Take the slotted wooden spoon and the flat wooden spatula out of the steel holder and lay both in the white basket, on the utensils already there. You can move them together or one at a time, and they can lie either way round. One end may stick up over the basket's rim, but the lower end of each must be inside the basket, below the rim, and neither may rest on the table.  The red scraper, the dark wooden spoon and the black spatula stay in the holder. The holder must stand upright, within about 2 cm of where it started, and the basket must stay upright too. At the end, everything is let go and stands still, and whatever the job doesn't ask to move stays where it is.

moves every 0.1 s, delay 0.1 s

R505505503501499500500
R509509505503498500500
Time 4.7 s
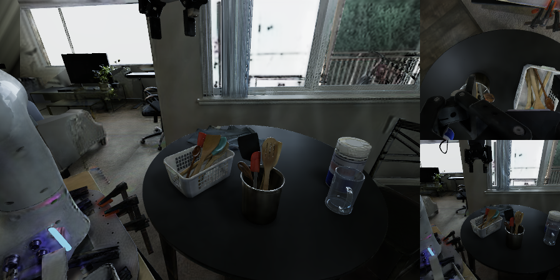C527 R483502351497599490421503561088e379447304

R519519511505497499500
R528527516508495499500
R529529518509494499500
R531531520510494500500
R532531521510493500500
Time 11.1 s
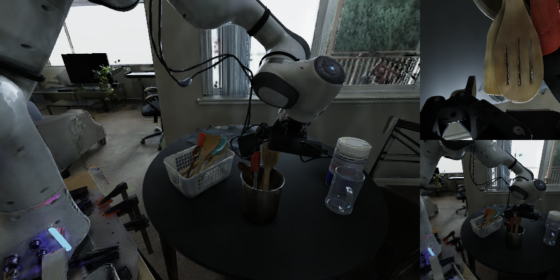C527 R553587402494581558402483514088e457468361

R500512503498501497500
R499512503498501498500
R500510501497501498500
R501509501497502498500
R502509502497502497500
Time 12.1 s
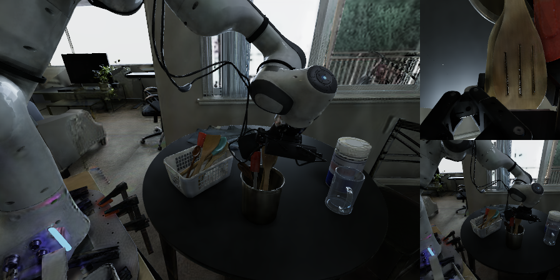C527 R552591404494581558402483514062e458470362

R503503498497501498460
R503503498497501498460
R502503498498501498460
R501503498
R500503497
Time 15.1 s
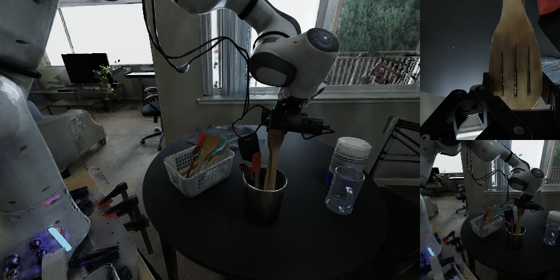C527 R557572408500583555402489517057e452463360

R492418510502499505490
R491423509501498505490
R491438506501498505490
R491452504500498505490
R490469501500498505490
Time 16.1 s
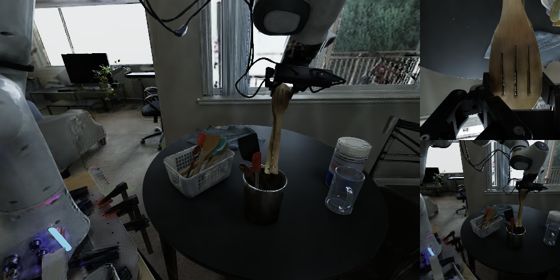C527 R558545413501582557402489517057e445455355

R491487499500498504490
R493489500500498503490
R495493500
R497498501
R498502501
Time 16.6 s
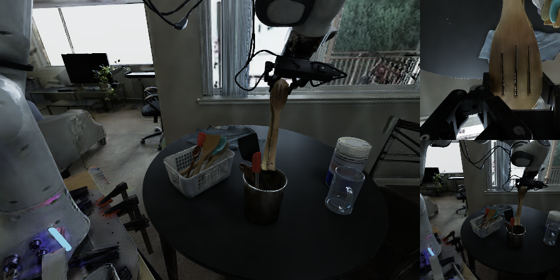C527 R556541412497582557402486515057e444454354

R500503501
R500503500
R501503500
R501503499
R501503499
R501503499
R501503500
R501502500
hold
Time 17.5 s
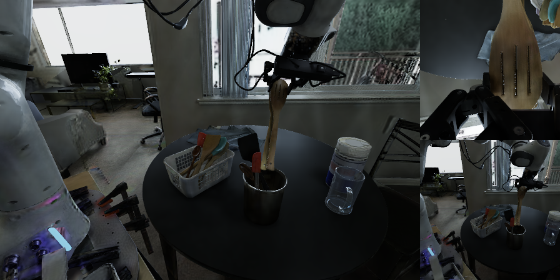C527 R556541412496582557402485515057e444454354

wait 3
R494498502499503500490
R487496504497505499490
R473494509494508499490
R460491514492511498490
R454489515492512499490
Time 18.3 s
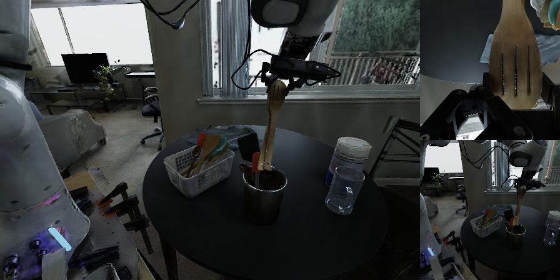C527 R554542414498585553403486520057e442453354

R450493517492513499490
R449498517492514499490
R453502515493514498490
R456510518493514498490
R459515521493514498490
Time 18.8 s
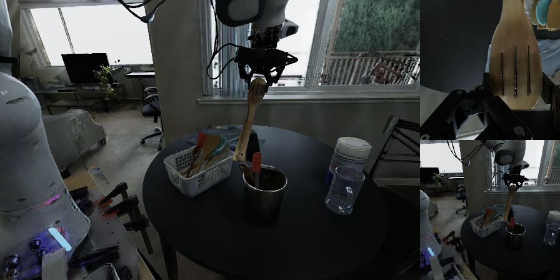C527 R539542422507591541407490536057e430447351

R463518523493513498490
R467522526493513498490
R471525527493512498490
R474527528493512498490
R483522521495509498490
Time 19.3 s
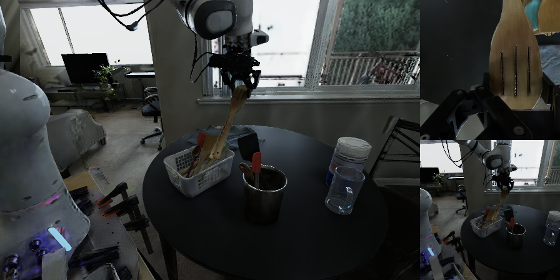C527 R527550431513595529414496551057e425446353

R485524523495510498490
R486527525494510498490
R483530529493511498490
R487524525495509498490
R489526526495509498490
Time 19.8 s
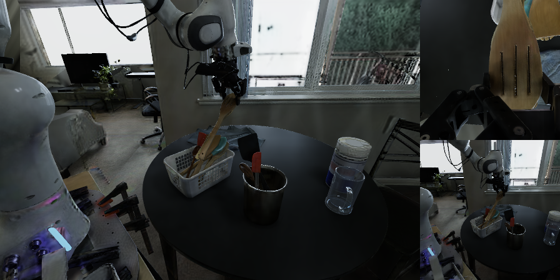C527 R519559439516597519421501561057e425448359

R491529526494509497490
R491531527494509497490
R489537527494509497490
R489541525494508497490
R492540522495507497490
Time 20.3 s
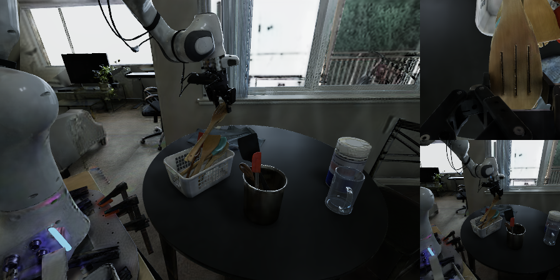C527 R512571447518598509428506569057e424453369

R494542517496506497490
R495543514497506497490
R496540511497505498490
R496538509498503498490
R496535508
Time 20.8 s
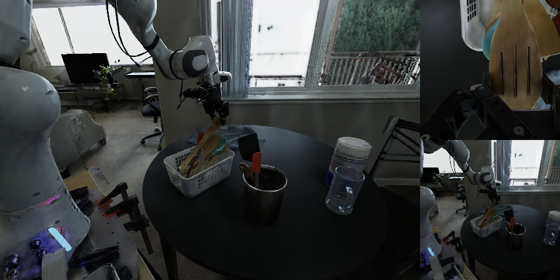C527 R508586450519598502433512573057e424460379

R497530507
R497525506
R497521505
R498517505
R498515505503502500490
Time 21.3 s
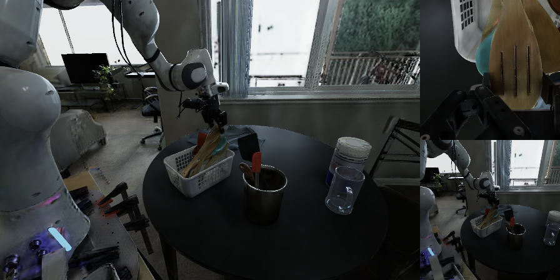C527 R507596451521598500433515573057e424465384

R498513504503502501490
R497513504503502501490
R497510504503501501490
R498510504503501501490
R497510504
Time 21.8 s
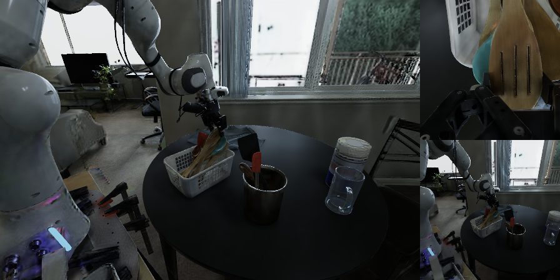C527 R506600450521598499434515573057e425467386

R498508504
R498506504
R498504504
R498503505
R498502505
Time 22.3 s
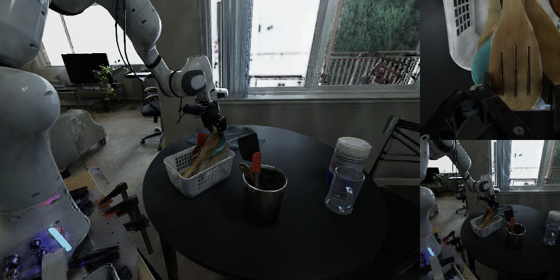C527 R506601450521598499434514574057e425467386

R498502505
R498502503
R499502502
hold
hold
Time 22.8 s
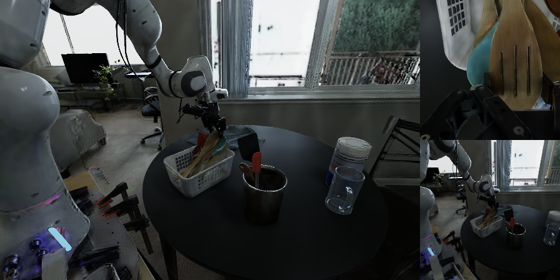C527 R506602451520598502435512575057e426468386

hold
hold
hold
R500499499500499500518
R500499499500500500518
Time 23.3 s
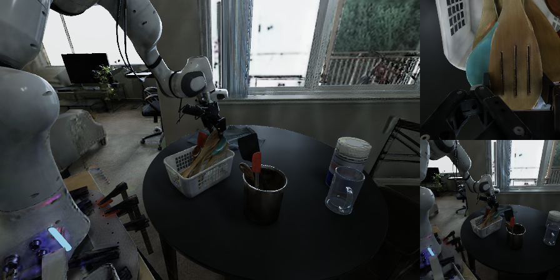C527 R506602452520598502434512574057e426468386

R500500499500500500518
R500500499500500500517
R500500499500500500510
hold
hold
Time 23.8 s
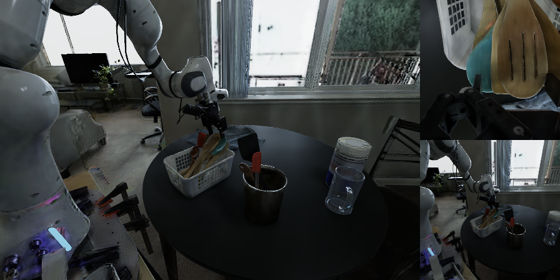C527 R506602452520598502434512574075e426467386

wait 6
R499492499
R499484499
R498462499500500500507
R497441499499500500507
R495425496498500500509
R491417493
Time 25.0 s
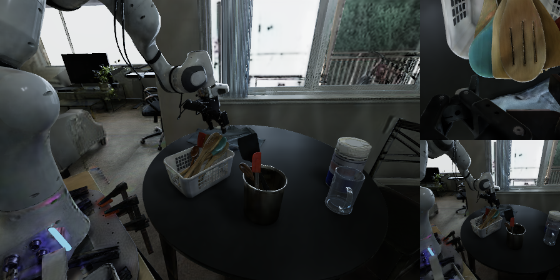C527 R507594453521598504434512574082e425464383

R489430491498502501505
R489446490497502501500
R491469488497502501500
R493486489496503501500
R495495490496503500500
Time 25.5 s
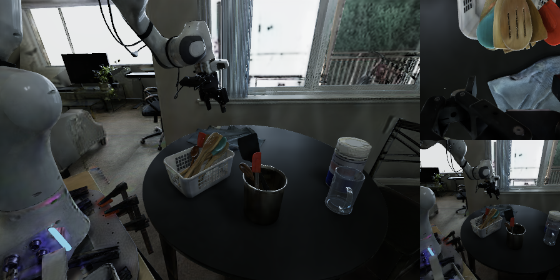C527 R506573454520598506432510573087e421455373

R496498491496503500500
R497497492496503499500
R498496493496502499500
R498496495497502499500
R498496497
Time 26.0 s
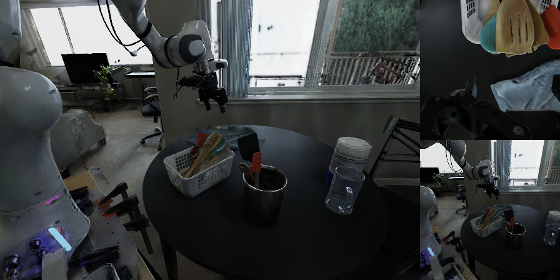C527 R505573452521598503433512574087e420454373

R499496499
R500497499
hold
hold
hold
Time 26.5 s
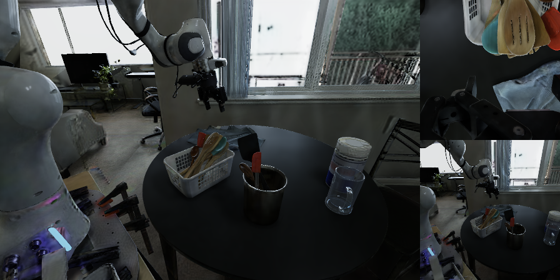C527 R505572451521598501434513574087e420454372

hold
hold
hold
hold
hold
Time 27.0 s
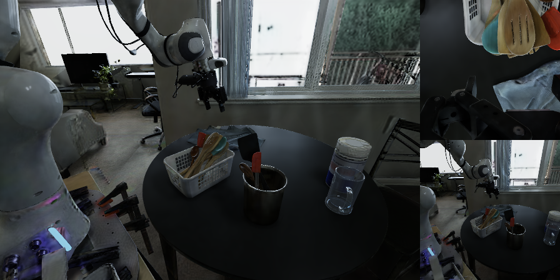C527 R505572451521598501435513574087e420454372

hold
hold
hold
hold
hold
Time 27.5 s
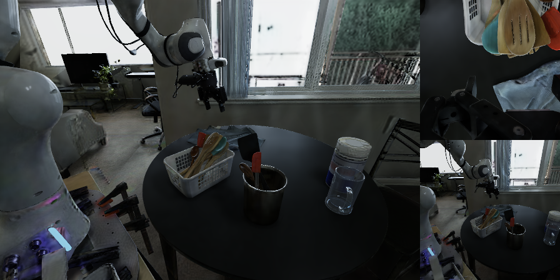C527 R505572451521598501435513574087e420454372

hold
hold
